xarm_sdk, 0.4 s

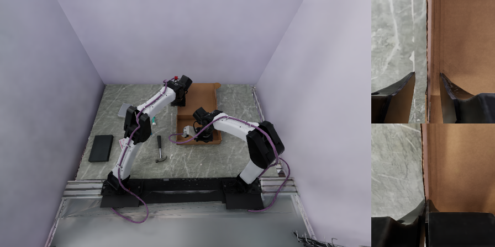R 241 -134 52, 0 17 -99, 100 1 0, 2. L 466 30 103, 53 6 -84, 2 -100 -6, 35. Camera -124 5 855, 52 -3 -86, -2 -100 2
right.set_servo_cartesian([240.9, -133.5, 52.4, 179.8, -9.7, 90.5])
right.set_gripper_position(16)
left.set_servo_cartesian([466.3, 30.1, 103.4, -176.1, -32.4, -0.9])
left.set_gripper_position(326)

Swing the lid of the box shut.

right.set_servo_cartesian([239.3, -133.6, 48.6, 180.5, -9.9, 90.3])
right.set_gripper_position(0)
left.set_servo_cartesian([473.3, 25.4, 111.2, -177.8, -34.4, -0.5])
left.set_gripper_position(327)
